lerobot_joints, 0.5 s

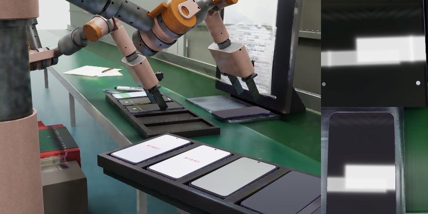R joints 154 -97 -130 -49 16 81 35, 668 -93 78, 50 0 -87, 0 -100 0, 78. L joints -102 -101 156 -95 20 97 -60, 449 54 35, 49 -2 -87, -4 -100 0, 75. Camera -8 -1112 330, 36 90 -24, 93 -37 0
{"right_j1.pos": 153.6, "right_j2.pos": -97.3, "right_j3.pos": -129.8, "right_j4.pos": -49.1, "right_j5.pos": 16.0, "right_j6.pos": 80.5, "right_j7.pos": 34.6, "right_grip.pos": 100, "left_j1.pos": -102.2, "left_j2.pos": -101.5, "left_j3.pos": 156.4, "left_j4.pos": -95.5, "left_j5.pos": 20.2, "left_j6.pos": 97.2, "left_j7.pos": -59.9, "left_grip.pos": 96}

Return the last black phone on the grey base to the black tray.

{"right_j1.pos": 153.2, "right_j2.pos": -98.8, "right_j3.pos": -130.5, "right_j4.pos": -44.7, "right_j5.pos": 15.5, "right_j6.pos": 76.7, "right_j7.pos": 35.3, "right_grip.pos": 100, "left_j1.pos": -102.8, "left_j2.pos": -102.2, "left_j3.pos": 156.2, "left_j4.pos": -96.9, "left_j5.pos": 20.0, "left_j6.pos": 99.4, "left_j7.pos": -59.2, "left_grip.pos": 100}
